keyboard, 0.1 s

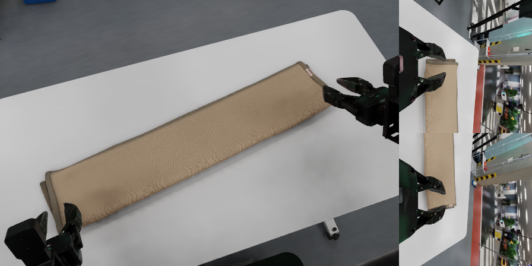R 336 746 496, -38 54 76, 90 1 44, 38. L -316 771 183, -34 57 75, 91 -1 42, 39. Camera 858, 0 90 44, 100 0 0

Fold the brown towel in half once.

R> d10 f9 w11 k2 l1 L> a4 f6 s2 k2 q1 l1 x1
